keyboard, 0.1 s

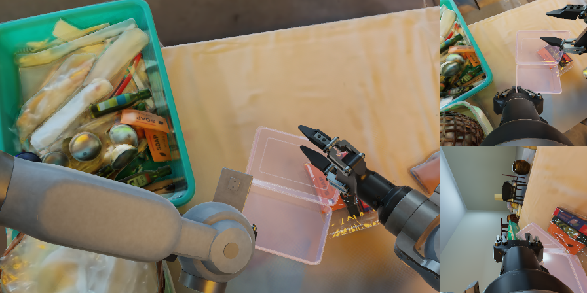R 140 848 356, -68 24 69, 17 97 -17, 61. L 20 939 231, 9 95 29, 96 0 -29, 5. Camera 975, 0 93 38, 100 0 0

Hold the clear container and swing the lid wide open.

R> d12 r7 s12 q1 l2 z13 L> a1 r6 s2 z16
